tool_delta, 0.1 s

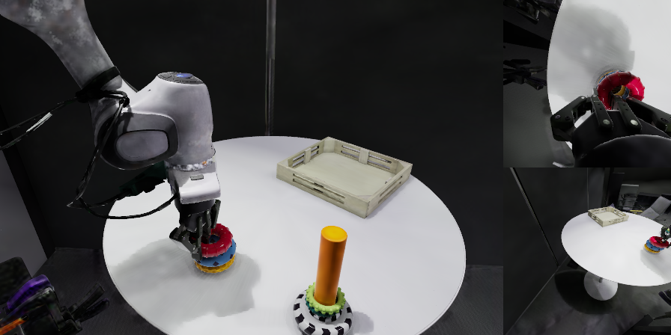R -105 464 499, -1 100 1, 45 0 90, 23. Camera 528, 0 48 87, 100 1 0

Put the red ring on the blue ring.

R494508511500499499531
